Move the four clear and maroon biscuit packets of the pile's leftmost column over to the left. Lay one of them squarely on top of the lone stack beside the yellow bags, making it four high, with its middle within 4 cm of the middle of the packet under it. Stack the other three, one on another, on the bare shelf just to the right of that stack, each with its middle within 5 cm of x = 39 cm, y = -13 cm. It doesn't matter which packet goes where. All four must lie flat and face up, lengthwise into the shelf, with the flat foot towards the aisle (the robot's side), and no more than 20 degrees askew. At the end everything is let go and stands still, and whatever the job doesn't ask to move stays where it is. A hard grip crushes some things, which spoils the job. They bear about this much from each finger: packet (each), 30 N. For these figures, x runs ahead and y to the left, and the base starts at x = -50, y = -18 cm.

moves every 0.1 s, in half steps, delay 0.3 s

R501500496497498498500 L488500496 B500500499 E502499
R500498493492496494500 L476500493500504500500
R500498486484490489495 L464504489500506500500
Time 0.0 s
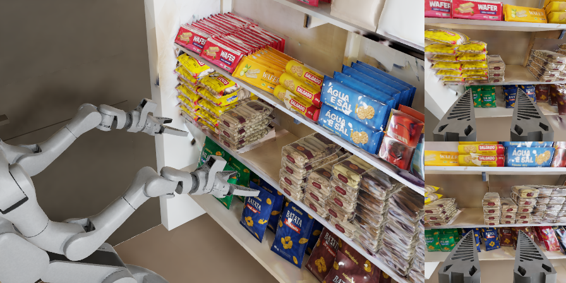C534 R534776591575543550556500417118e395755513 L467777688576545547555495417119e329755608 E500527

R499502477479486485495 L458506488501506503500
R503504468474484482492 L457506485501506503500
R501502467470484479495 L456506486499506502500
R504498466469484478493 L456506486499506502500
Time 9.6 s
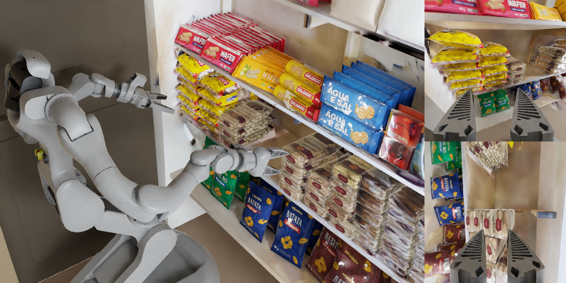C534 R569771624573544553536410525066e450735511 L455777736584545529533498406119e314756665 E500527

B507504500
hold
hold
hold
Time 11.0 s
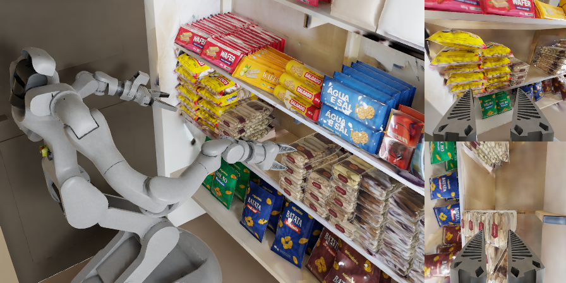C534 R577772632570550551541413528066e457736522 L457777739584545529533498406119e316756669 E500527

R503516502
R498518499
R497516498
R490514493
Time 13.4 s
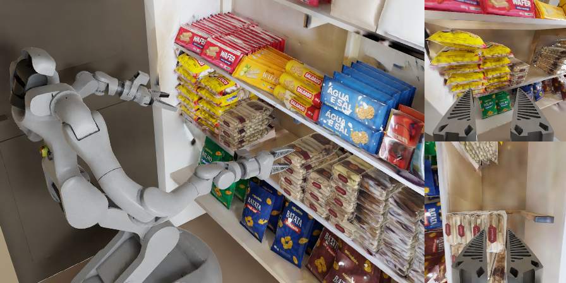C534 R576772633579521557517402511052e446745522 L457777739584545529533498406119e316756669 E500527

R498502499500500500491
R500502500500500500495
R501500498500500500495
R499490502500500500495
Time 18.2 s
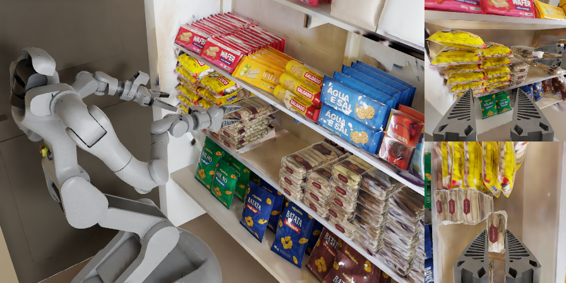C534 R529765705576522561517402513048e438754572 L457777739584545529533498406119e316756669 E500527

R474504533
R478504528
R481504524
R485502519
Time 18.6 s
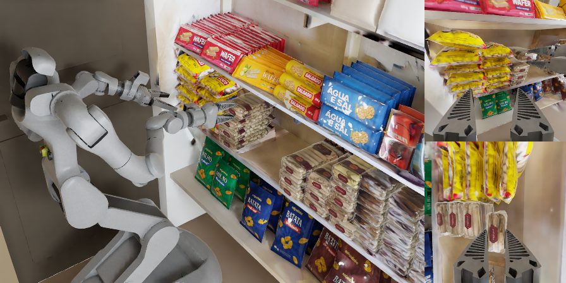C534 R524767713576521562517402513048e434754579 L457777739584545529533498406119e316756669 E500527

R486506513
R489510509
R489514509
R486516510
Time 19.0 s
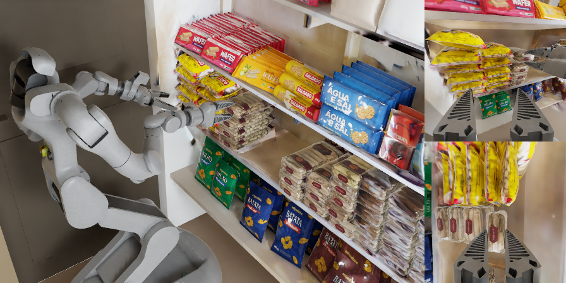C534 R523767715576521561517402513048e433753582 L457777739584545529533498406119e316756669 E500527

R486516510
R487512508
R488508506
R489504505
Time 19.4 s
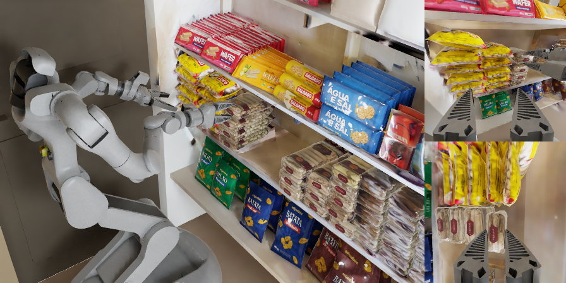C534 R523769715576520561516402512048e432753582 L457777739584545529533498406119e316756669 E500527

R489504505
R492502504
R495500504
R496500502
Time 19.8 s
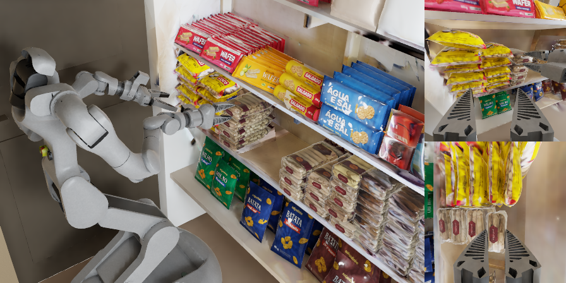C534 R522770715576521562516402513048e431753582 L457777739584545529533498406119e316756669 E500527

hold
hold
R499500502500498500514
R499500502500498500510
R501502498500500500506
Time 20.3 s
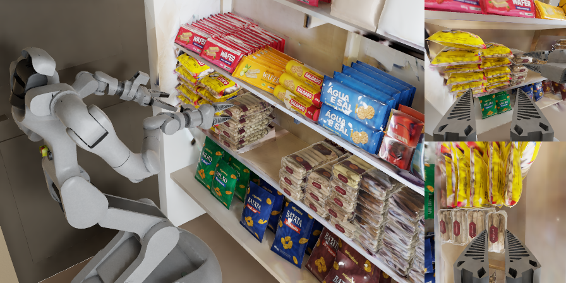C534 R522770716576521562517402512050e431753582 L457777739584545529533498406119e316756669 E500527

R501504498
R501504498
hold
R492500490
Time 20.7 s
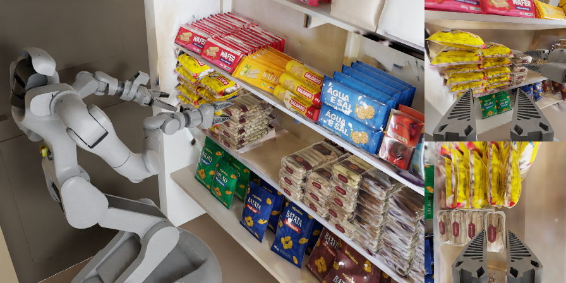C534 R522770716575520563516402512057e431753582 L457777739584545529533498406119e316756669 E500527

R485500480
R481502472
R482502473
R484504477
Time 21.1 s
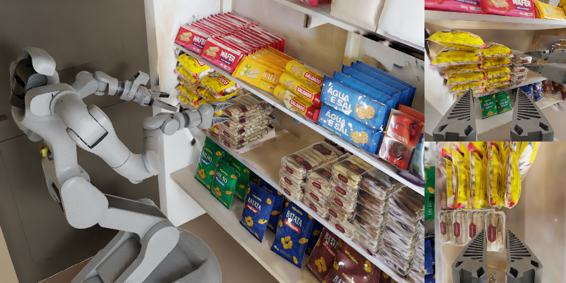C534 R520770715575520563517402512057e431754581 L457777739584545529533498406119e316756669 E500527

R489504480
R491504484
R492502487
R492502487
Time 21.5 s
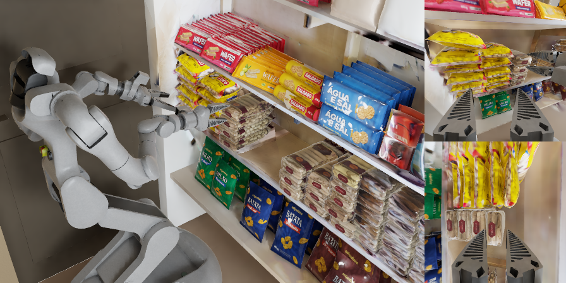C534 R516770711575520563517402512057e431756576 L457777739584545529533498406119e316756669 E500527

R492502487
R493502485
R494502488
R498502492
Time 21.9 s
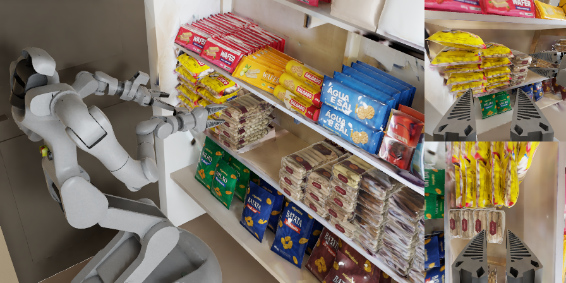C534 R514770709575520563517402512057e430757574 L457777739584545529533498406119e316756669 E500527

R499502494
R501502496
hold
hold
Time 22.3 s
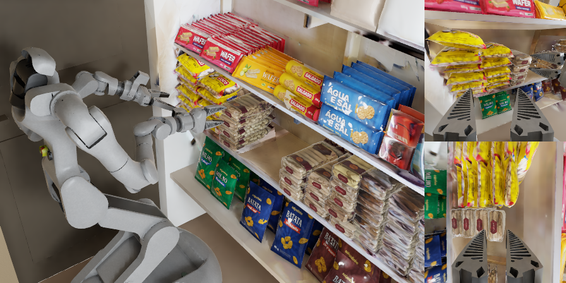C534 R514770708575520563517402512057e430757573 L457777739584545529533498406119e316756669 E500527

hold
R509502487
R517504475498500503500
R531508458497502505500
R543508445
R532510457498500503500
R531510456497500505500
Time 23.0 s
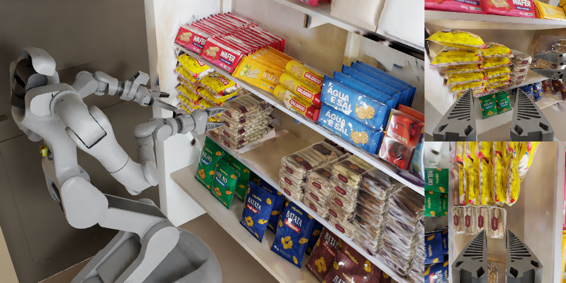C534 R518771702575522562518403513057e433758568 L457777739584545529533498406119e316756669 E500527

R538510449497500505500
R544510440495502504500
R543514438495502504500
R545512439497502505500
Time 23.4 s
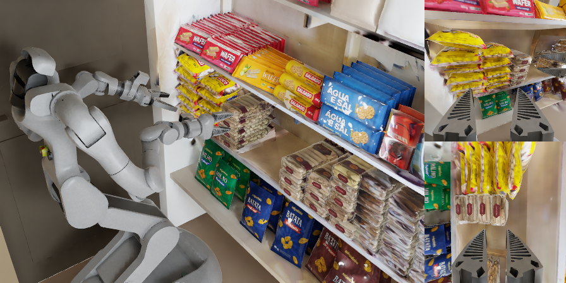C534 R524772694575525561520403515057e436757561 L457777739584545529533498406119e316756669 E500527

R544512440497500505500
R541512441497500505505
R542512439497500505505
R541512441497502505500
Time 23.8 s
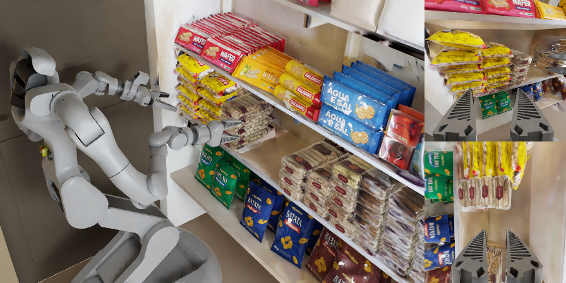C534 R533774682575529559524404517057e440756551 L457777739584545529533498406119e316756669 E500527

R541510441495502504500
R541510441495500504500
R542510439497500505500
R542510439497500505500
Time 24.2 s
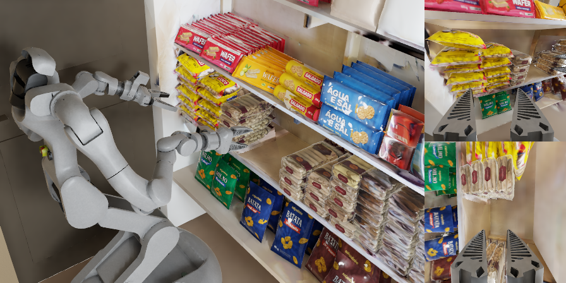C534 R541777670575533558527406519060e443754542 L457777739584545529533498406119e316756669 E500527

R541508441498500503500
R543508442496502502500
R541510441495502504500
R544508440
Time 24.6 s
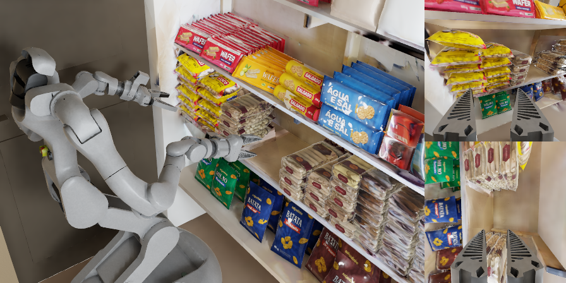C534 R551779657574537556531407521060e446750533 L457777739584545529533498406119e316756669 E500527

R544510440497500505500
R544512440497500505505
R544508443496500502505
R541506448496502502500
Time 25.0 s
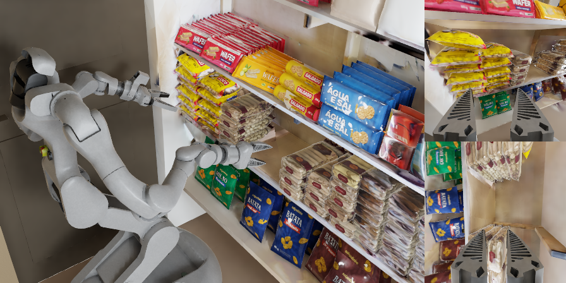C534 R558781646573541554534409523060e448747527 L457777739584545529533498406119e316756669 E500527

R523502470
R522500479
R524502480
R529498476
